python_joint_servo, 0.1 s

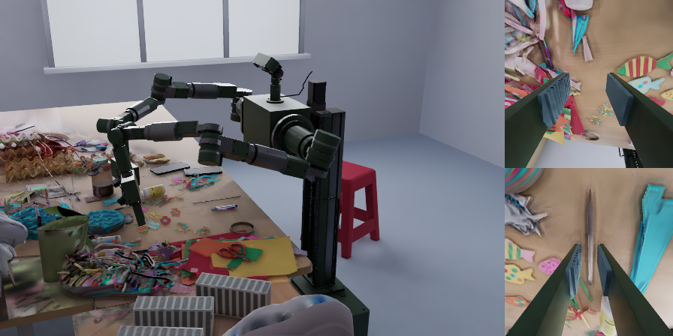R joints 8 99 -16 -42 108 85 33, 655 -56 31, 0 0 -100, 27 -96 0, 19. L joints -21 85 28 -58 -123 95 -38, 653 222 75, -18 17 -97, -14 -98 -14, 43. Torso joints 505. Base. Head 0 49. Camera 901 1839 835, -35 -87 -34, -93 37 0
right.servo_j([0.136, 1.723, -0.274, -0.725, 1.882, 1.480, 0.575])
right.gripper.move(0.019)
left.servo_j([-0.372, 1.492, 0.489, -1.008, -2.143, 1.662, -0.659])
left.gripper.move(0.043)
torso.move(0.505)
base.move(0.000, 0.000, 0.000)
head.move(0.000, 0.849)

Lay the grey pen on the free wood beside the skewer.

right.servo_j([0.133, 1.723, -0.275, -0.730, 1.882, 1.474, 0.578])
